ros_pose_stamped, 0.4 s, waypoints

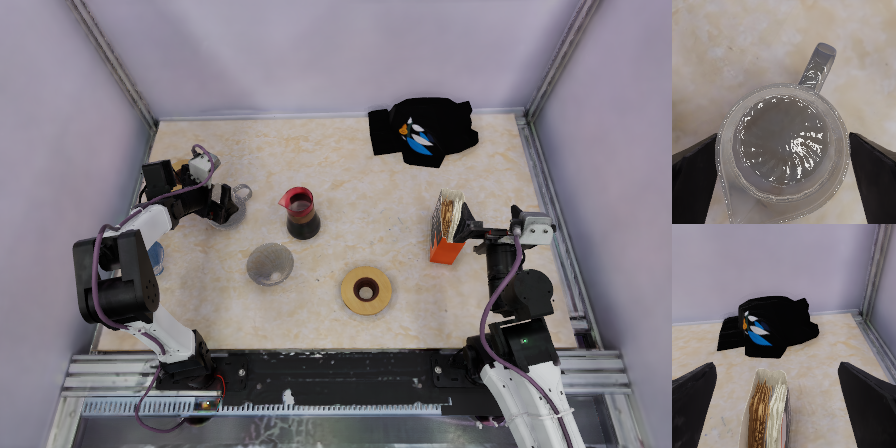R 243 -298 284, 98 -5 19, -4 -100 -7, 91. L 415 299 76, 68 -45 -59, -53 -84 3, 91. Camera -157 -31 955, 49 3 -87, 0 -100 -4
right_pose: {position: {x: 0.2434, y: -0.2979, z: 0.2845}, orientation: {x: -0.636, y: 0.039, z: -0.770, w: 0.008}}
right_gripper: {position: 0.0914}
left_pose: {position: {x: 0.4146, y: 0.2992, z: 0.0759}, orientation: {x: 0.857, y: -0.242, z: 0.434, w: 0.138}}
left_gripper: {position: 0.0910}

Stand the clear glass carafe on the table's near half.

right_pose: {position: {x: 0.2434, y: -0.2979, z: 0.2846}, orientation: {x: -0.636, y: 0.039, z: -0.771, w: 0.008}}
left_pose: {position: {x: 0.4194, y: 0.3030, z: 0.0774}, orientation: {x: 0.859, y: -0.230, z: 0.440, w: 0.126}}
